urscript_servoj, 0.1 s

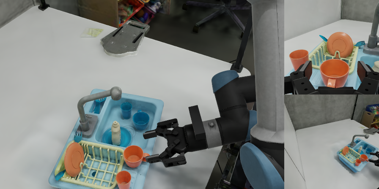R joints -230 -55 143 -25 16 118, 414 82 174, 82 52 -24, 53 -85 0, 68. Camera 215 508 887, 31 -61 -73, -89 -46 0
servoj([-4.0213, -0.9563, 2.4902, -0.4424, 0.2758, 2.0662])
rq_move(51)

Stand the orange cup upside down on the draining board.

servoj([-4.0175, -0.9550, 2.4888, -0.4642, 0.2734, 2.0847])
